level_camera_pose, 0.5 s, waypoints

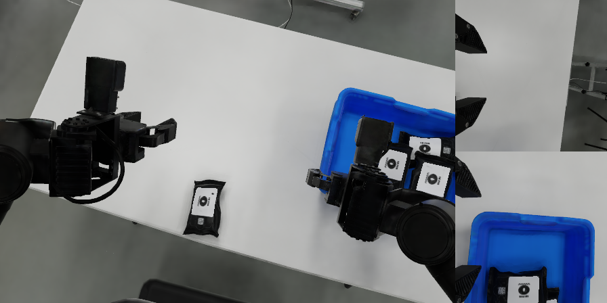R 221 855 211, 10 92 38, 97 -1 -23, 85. L -132 750 293, 27 81 52, 95 -15 -26, 59. Camera 1013, 0 95 30, 100 0 0
R555714303510592538597499477085 L467688323527581552595485474059

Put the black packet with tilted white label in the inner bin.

R507720290507592539599500484085
